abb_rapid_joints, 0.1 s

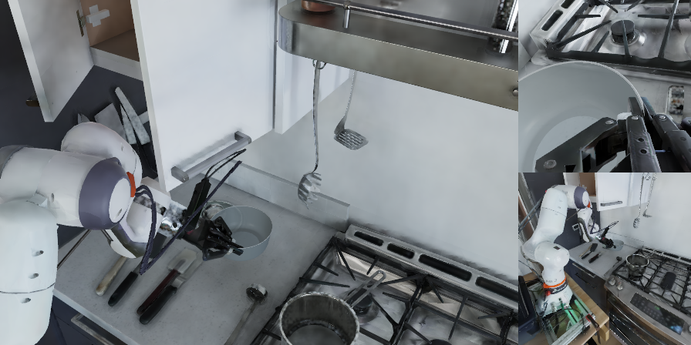R joints 20 32 8 -113 -82 115 -25, 627 110 123, 51 -71 -49, -86 -47 -21, 7. Camera -26 -519 1048, 61 52 -60, 65 -76 0
MoveAbsJ [20.4,31.7,7.8,-113.0,-81.6,115.5,-25.4], vmax, fine, tool0;
g_MoveTo 6.5;

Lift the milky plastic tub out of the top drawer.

MoveAbsJ [20.4,30.8,7.9,-113.8,-82.0,115.8,-25.6], vmax, fine, tool0;
g_MoveTo 0.0;
